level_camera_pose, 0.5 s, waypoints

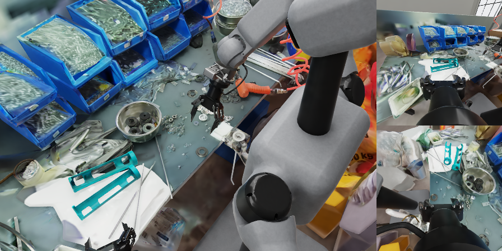R 45 920 740, -32 87 -36, -75 0 66, 88. L -219 840 322, -35 57 74, 89 -3 45, 88. Camera 1016, 0 78 63, 100 0 0
R511730435468587464425500566088 L445710330465557574589497545088

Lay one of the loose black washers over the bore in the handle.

R512733436473591468424500564088
